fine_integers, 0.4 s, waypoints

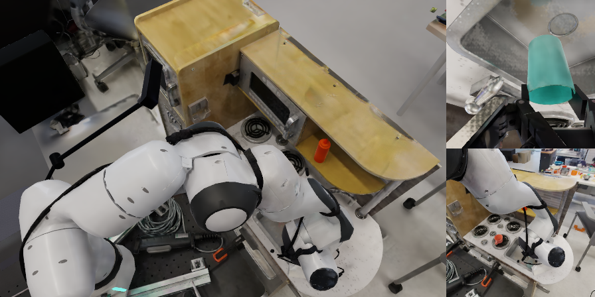R 590 -176 51, 40 46 -79, -78 63 -3, 48. Camera 181 -303 1152, 27 42 -86, 84 -54 0
58973,-17641,5097,-10936,22678,3370,4759

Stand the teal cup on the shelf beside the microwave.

58011,-16335,9152,-10669,22970,3654,761
